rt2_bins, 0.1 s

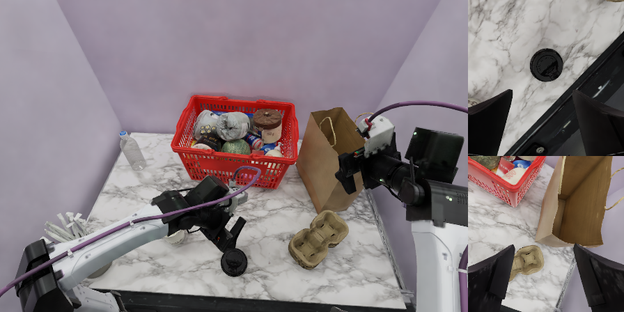R 331 -314 369, 82 25 -51, 41 -88 23, 86. L 218 15 157, 20 -51 -84, -69 -68 24, 86. Camera -42 -24 833, 64 3 -76, 5 -100 1

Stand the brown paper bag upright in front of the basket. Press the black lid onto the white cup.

0 134 118 130 133 128 122 0 126 126 126 134 126 123 0
